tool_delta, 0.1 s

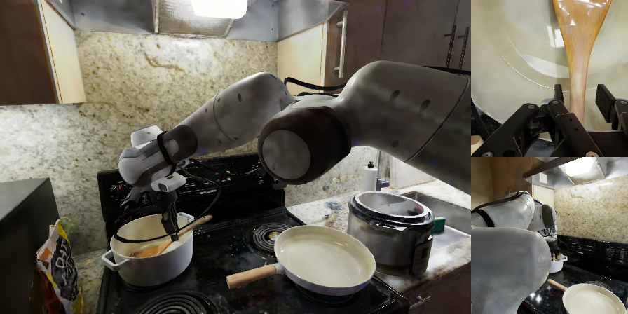R -208 422 671, 16 99 2, -18 0 98, 40. Camera 584, -1 25 97, 100 3 0

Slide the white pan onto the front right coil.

R496500481500500500500
